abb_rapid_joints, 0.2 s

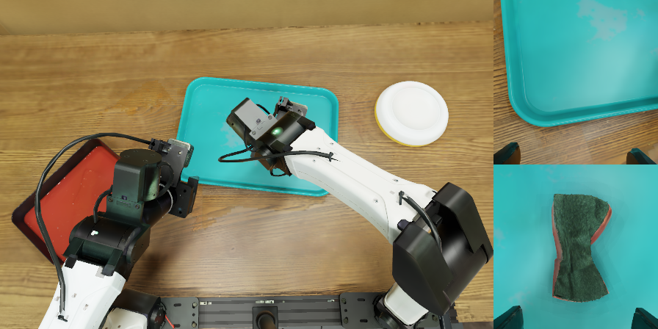R joints 41 107 82 -54 22 61, 340 -38 108, 39 -16 -91, -35 -94 1, 50. L joints -15 55 41 -37 3 3, 260 169 167, 60 -22 -77, -34 -94 1, 55. Camera 66 35 788, 33 1 -94, -2 -100 -1
T_ROB_R: MoveAbsJ [41.3,107.4,81.5,-54.1,21.7,60.9], vmax, fine, tool0;
T_ROB_R: g_MoveTo 49.6;
T_ROB_L: MoveAbsJ [-14.8,54.8,41.0,-37.3,2.9,2.6], vmax, fine, tool0;
T_ROB_L: g_MoveTo 55.4;

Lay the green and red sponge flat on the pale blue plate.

T_ROB_R: MoveAbsJ [39.8,109.7,78.7,-47.8,21.5,57.5], vmax, fine, tool0;
T_ROB_R: g_MoveTo 58.2;
T_ROB_L: g_MoveTo 56.0;
